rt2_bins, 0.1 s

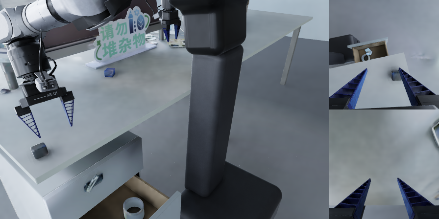R 366 -270 371, 0 -1 -100, 5 -100 1, 71. L 100 578 345, -48 9 -87, 20 98 -1, 85. Camera -506 823 754, 55 -66 -51, -76 -65 0

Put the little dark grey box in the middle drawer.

0 128 128 128 128 128 128 79 131 131 129 128 128 128 43
